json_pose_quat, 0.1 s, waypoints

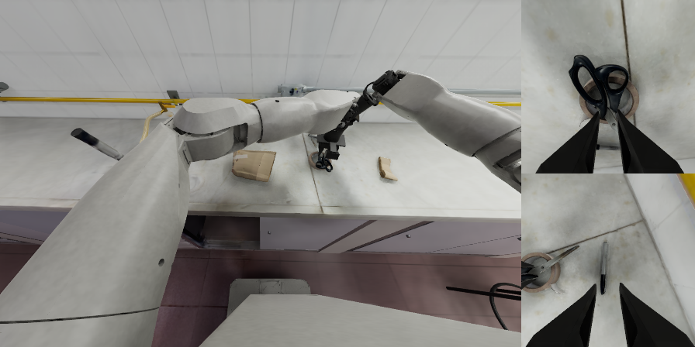R 758 -289 95, 18 46 -87, 93 -36 0, 35. L 609 -209 45, 2 1 -100, 24 97 1, 27. Base. Head 0 52. Camera 159 60 497, 60 0 -80, 0 -100 0
{"right": {"position": [0.758, -0.289, 0.095], "rotation": [0.145, -0.797, -0.546, -0.213], "gripper": 0.035}, "left": {"position": [0.609, -0.209, 0.045], "rotation": [0.010, 0.119, 0.993, 0.006], "gripper": 0.027}, "base": [0.000, 0.000, 0.000], "head": [0.000, 0.915]}

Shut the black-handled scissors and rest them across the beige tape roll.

{"right": {"rotation": [0.145, -0.800, -0.542, -0.213], "gripper": 0.036}, "left": {"position": [0.604, -0.213, 0.038], "rotation": [0.004, 0.120, 0.993, -0.002], "gripper": 0.023}, "base": [0.000, 0.000, 0.001]}
